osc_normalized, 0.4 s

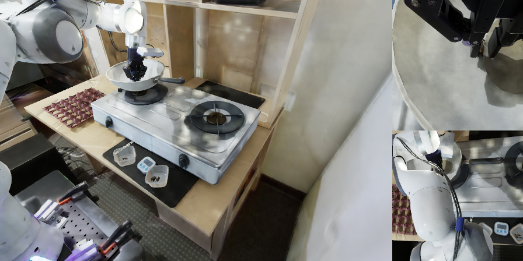R 637 283 168, -30 -4 -95, 95 6 -31, 18. Camera 101 -466 624, 61 44 -65, 58 -81 -1

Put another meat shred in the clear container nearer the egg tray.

[-0.009, 0.002, -0.055, 0.000, 0.000, 0.000, 0.60]
